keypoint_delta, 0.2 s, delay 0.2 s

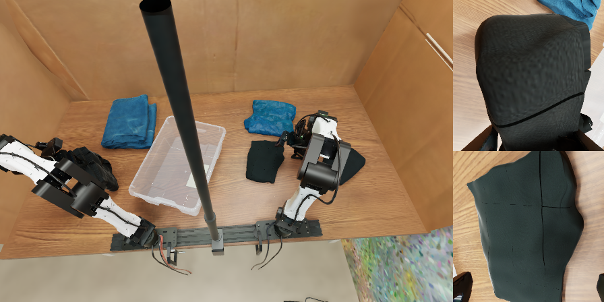R 240 827 510, -45 88 17, 82 48 -31, 91. L -532 716 379, 25 87 42, 83 -42 38, 50. Camera 926, -1 85 52, 100 1 0

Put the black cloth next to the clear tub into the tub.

R502510495494496499499502494 L500500500467516485533483515
